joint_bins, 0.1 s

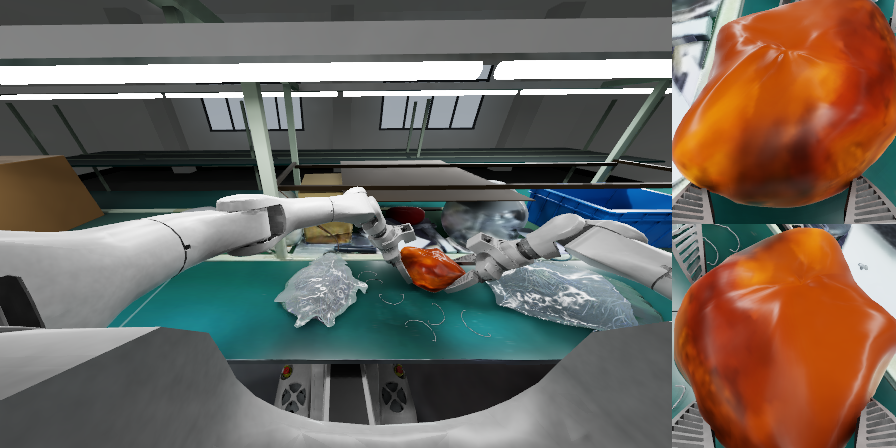R joints -94 -70 8 -98 16 -25 60, 264 -394 66, 43 38 -82, 83 -52 20, 120. L joints 12 3 87 -66 -37 42 -31, 318 -243 62, 19 -53 -82, -98 -5 -19, 120. Base. Camera -245 25 580, 87 0 -49, 0 -100 -1

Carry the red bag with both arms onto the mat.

126 125 133 124 130 123 131 255 126 132 126 118 125 137 131 253 128 128 128
